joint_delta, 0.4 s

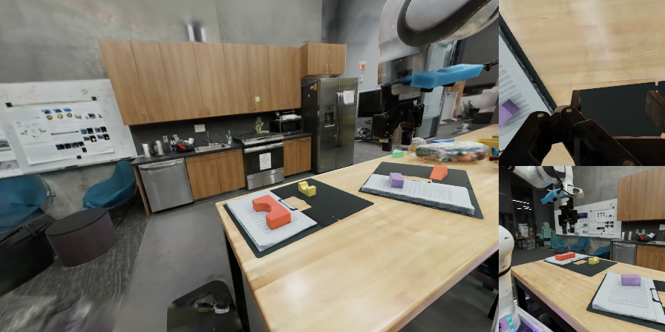R joints -10 -43 0 -146 -7 102 10, 314 -85 243, -6 -10 -99, 31 94 -11, 63. Camera 152 499 369, 81 -51 -30, -56 -82 -10

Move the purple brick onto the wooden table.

R449556462493479573529499
